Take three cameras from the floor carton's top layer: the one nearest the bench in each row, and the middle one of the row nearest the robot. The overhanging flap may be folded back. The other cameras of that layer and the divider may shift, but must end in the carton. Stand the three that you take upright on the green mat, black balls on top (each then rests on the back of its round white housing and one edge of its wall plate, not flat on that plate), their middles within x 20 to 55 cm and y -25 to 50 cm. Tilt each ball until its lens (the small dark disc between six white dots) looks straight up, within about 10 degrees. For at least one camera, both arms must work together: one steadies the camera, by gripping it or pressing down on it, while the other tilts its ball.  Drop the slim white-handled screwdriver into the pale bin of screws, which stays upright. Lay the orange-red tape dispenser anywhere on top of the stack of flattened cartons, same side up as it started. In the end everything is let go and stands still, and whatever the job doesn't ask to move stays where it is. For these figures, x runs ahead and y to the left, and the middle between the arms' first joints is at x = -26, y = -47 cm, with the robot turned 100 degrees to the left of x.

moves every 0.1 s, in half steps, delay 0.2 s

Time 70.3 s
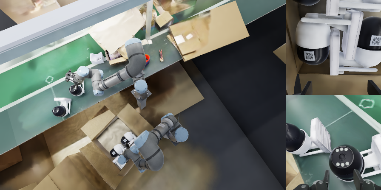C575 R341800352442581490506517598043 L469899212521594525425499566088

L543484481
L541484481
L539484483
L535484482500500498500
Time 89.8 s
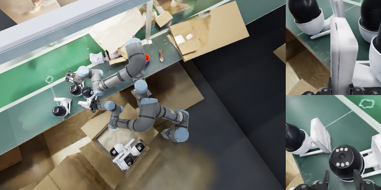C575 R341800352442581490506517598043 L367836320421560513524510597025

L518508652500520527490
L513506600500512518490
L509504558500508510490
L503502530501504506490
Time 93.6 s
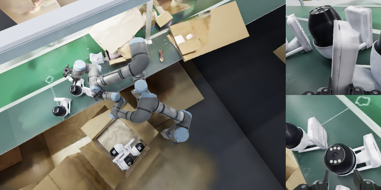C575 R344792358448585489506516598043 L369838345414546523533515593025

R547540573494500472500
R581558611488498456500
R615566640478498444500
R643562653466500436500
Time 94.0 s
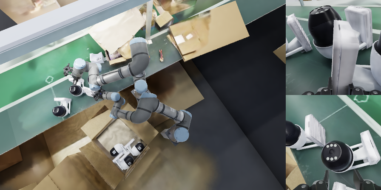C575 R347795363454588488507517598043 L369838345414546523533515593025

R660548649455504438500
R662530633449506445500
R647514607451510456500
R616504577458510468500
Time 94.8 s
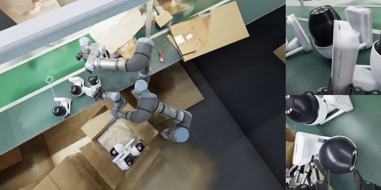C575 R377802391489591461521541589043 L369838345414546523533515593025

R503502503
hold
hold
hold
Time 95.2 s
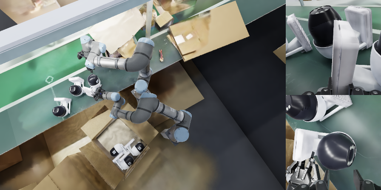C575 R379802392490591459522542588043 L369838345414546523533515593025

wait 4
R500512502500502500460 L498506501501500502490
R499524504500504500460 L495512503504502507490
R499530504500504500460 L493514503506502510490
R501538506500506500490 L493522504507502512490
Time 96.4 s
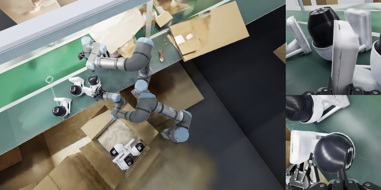C575 R378807392489591459524542588002 L368840346412541525533514593025

R500540508 L496516499
R500542508500506500500 L498514500
R500544508500506500500 L498512500
R500540508500506500500 L500510500
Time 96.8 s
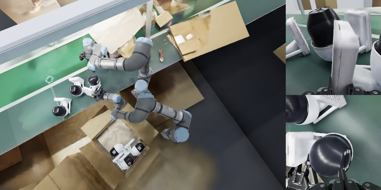C575 R378812393488591460526542587001 L367841346411538526534514593025

R500542508498506500500 L500508500
R502544509498508500500 L500508498
R503540507498506500500 L500506498
R501542506500506500500 L500506498
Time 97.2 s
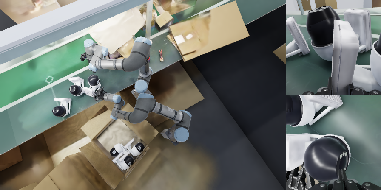C575 R377817394487591460528542586001 L367842346411537527534514593025

R500542508500506498500 L500504498
R501540506500506498500
R501540506500506498500
R499542504500506500500
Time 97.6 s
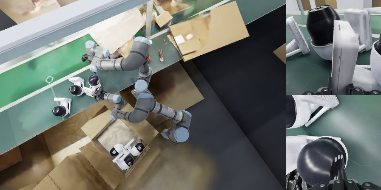C575 R377822395486591460530542586001 L367843346411537527534513593025

R496536493
R493528484
R492508480505502497500
R493492478509502496500
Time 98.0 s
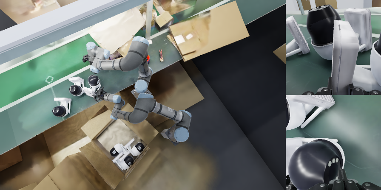C575 R377826395485591461532542585001 L367843346411537527534513593025

R493478478516500493499
R494468480523500491500
R493462478527500490500
R493460478529500488500
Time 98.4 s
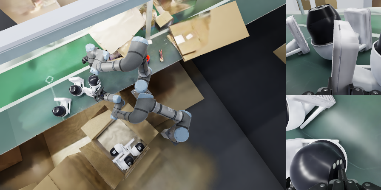C575 R376825392487593465533538586001 L367843346411537527534513593025

R491462475531500489500
R490464473532500487500
R488468471534500487500
R487470466534500487500
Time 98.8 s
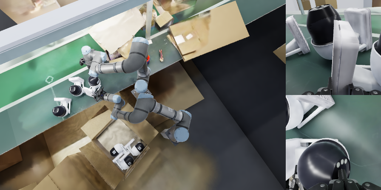C575 R375821390491597477535525590001 L367843346411537527534513593025

R488474464534500487500
R486478462533500489500
R486482462531500489500
R487486460531500489500
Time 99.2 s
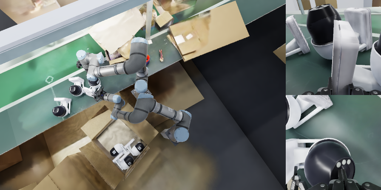C575 R373818386497600491536510593001 L367843346411537526534514593025

R485492459532500487500
R485496459532500487500
R485502459531500489500
R485506459529500488500
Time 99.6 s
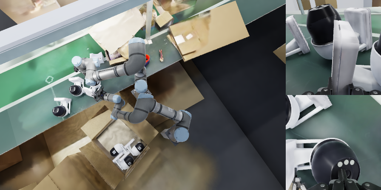C575 R372817381502600504536496593001 L367843346411537527534514593025

R488494471520500492500
R492480480514500495500
R506472491507500497514
R515470499504500499514
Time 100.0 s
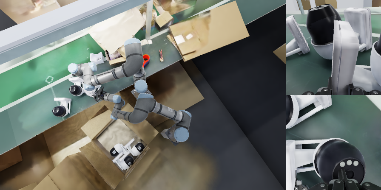C575 R370817377506599515535484592001 L367843346411537527534514593025

R522472503502500499514
R524472504502500500529
R525476506500500500517
R525478506500500500515
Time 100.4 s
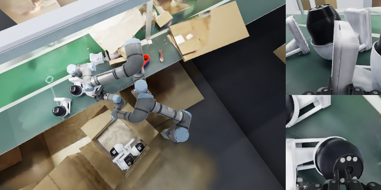C575 R371813376506598516535483592015 L367843346411537527534514593025

R525482506500500500515
R523482506500500500515
R521484505500500500513
R519484505500500500513
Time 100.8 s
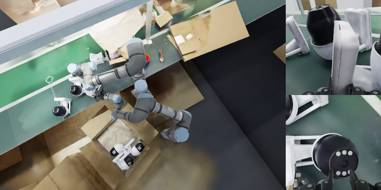C575 R374811377506598516535483592030 L367843346411537527534514593025

R518486504500500500513
R516486504
R514488503
R512490503
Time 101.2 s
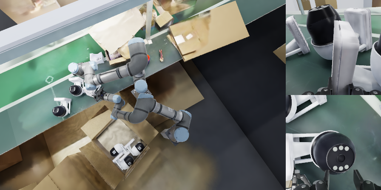C575 R376809377506599516535483592043 L367843346411537527534514593025

R510490502
R508492502
R508492502
R506490501
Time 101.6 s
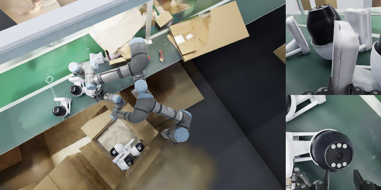C575 R377808377506599516535483592043 L367843346411537527534514593025

R506490501
R504490501
R504490501
R504490501
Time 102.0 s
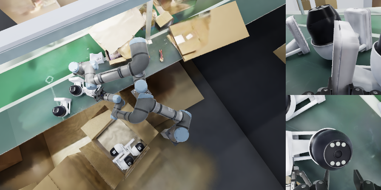C575 R377807377506598516535483592043 L367843346411537527534514593025

R504490501
R504490499
R504490499
R504490499
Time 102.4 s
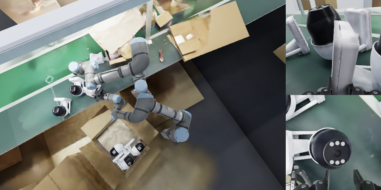C575 R378806377506598516535483592043 L367843346411537527534514593025

R504490499
R502492499
R502492500
R502494500
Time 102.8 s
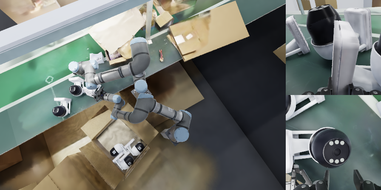C575 R378805377506598516535483592043 L367843346411537527534514593025

R502496500
hold
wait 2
L500500500500500500523
L500500500500500500523
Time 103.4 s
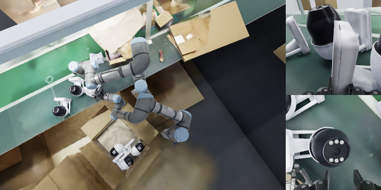C575 R378805377506598516535483592043 L367843346411537527534514593025

L500500500500500500523
L500500500500500500523
L500502500500500500515
hold
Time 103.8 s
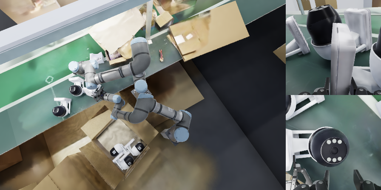C575 R378804377506598516535483592043 L367843346411537527534514593048

hold
hold
hold
hold
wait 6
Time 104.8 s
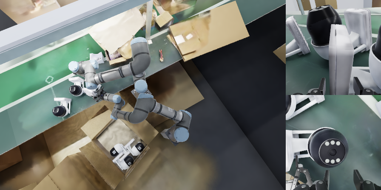C575 R378804377506599516535483592043 L367843346411537527534514593049

L506488501
L512478501
L516470500
L521458499
L523454499
L525454500
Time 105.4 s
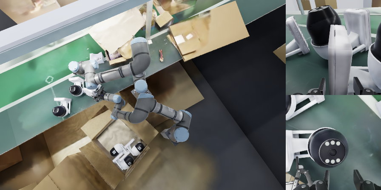C575 R378805377506599516535483592043 L369841346411537527534513593049

L525454500
L525454500
L525454500
L525454500
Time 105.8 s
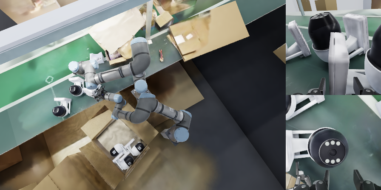C575 R378805377506599516535483592043 L372836346411537527534513593049

L525452498
L525454498
L527454498
L527454500
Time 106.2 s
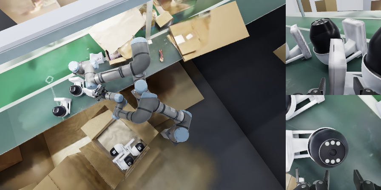C575 R378805377506599516535483592043 L374831346411537527534513593049

L527454500
L525454500
L525452500
L525454498
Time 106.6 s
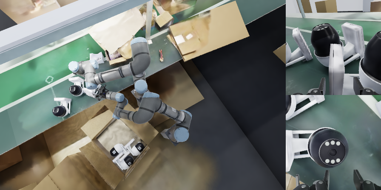C575 R378805377506599516535483592043 L377826346411537527534513593049

L519464498
L515474499
L508484500
L506490499
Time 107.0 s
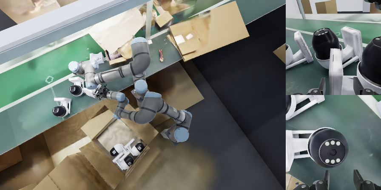C575 R378805377506599516535483592043 L380822346411537527534514593049

L502492499
L502494500
L500496500
hold
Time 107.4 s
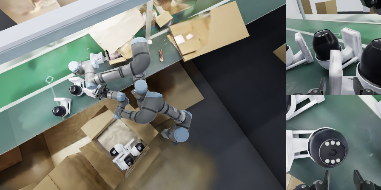C575 R378805377506599516535483592043 L381821346411537527534514593049

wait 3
L494490474499496498500
L482458401499486496500
L473416292496472489500
L477422303498474491500
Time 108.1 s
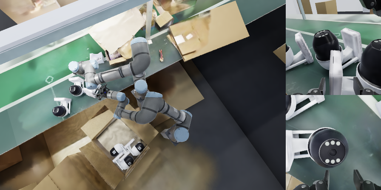C575 R378805377506599516535483592043 L380820345411538526533514593049

L488390212497462487500
L496416273498470489500
L524392191497458485500
L526418260499468487500
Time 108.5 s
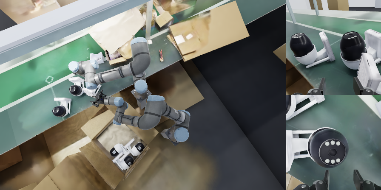C575 R378805377506599516535483592043 L377808317410542514521514597049

L563400190500456484500
L556424261499466487500
L595416212502456484500
L580438283501468488500
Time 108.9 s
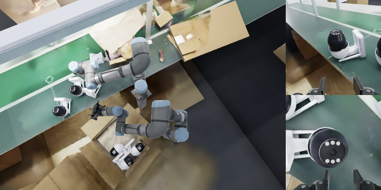C575 R378805377506599516535483592043 L381797284412547500507513599049

L611438257501462486500
L587456321501472488500
L602460321503470488500
L592468353502474490500
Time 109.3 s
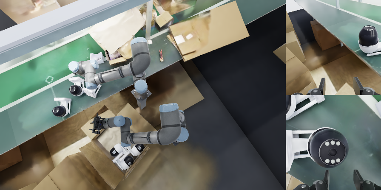C575 R378805377506599516535483592043 L392789255416552487492513599049

L570478393502480492500
L547488431501486496500
L527494463500492498500
L513500480
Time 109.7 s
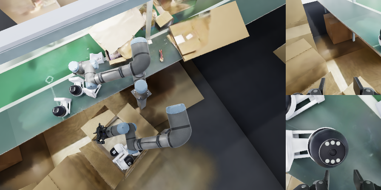C575 R378805377506599516535483592043 L402785240419555479483513598049

L507500489
L503502495
L501502496
hold
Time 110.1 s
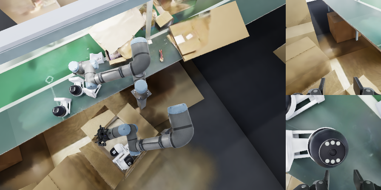C575 R378805377506599516535483592043 L403785237420555478482513597049

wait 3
R504502507500504500500
R520510527498518501500
R546520556493538504500
R578534588488562507500
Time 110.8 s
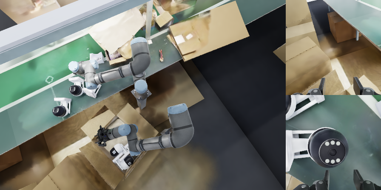C575 R379805378506599516536483592043 L404785237420555477481513597049

R614546617483588510500
R650560638480612514500
R685572648477632517500
R652558614482608514500
